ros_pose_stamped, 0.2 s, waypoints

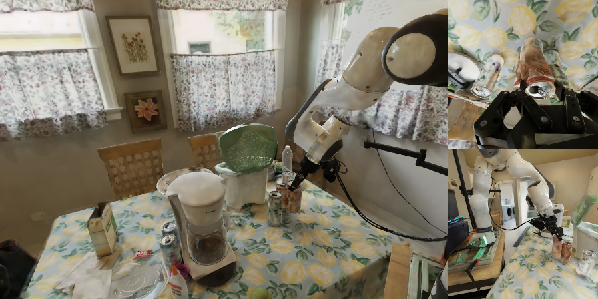R 507 -243 179, 45 2 -89, -12 99 -3, 58. Camera 171 552 702, 63 -68 -38, -75 -66 -6
pose: {position: {x: 0.5067, y: -0.2431, z: 0.1793}, orientation: {x: -0.061, y: 0.971, z: -0.002, w: 0.231}}
gripper: {position: 0.0576}

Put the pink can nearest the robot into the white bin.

pose: {position: {x: 0.4890, y: -0.2823, z: 0.2403}, orientation: {x: -0.145, y: 0.963, z: 0.038, w: 0.224}}
gripper: {position: 0.0566}
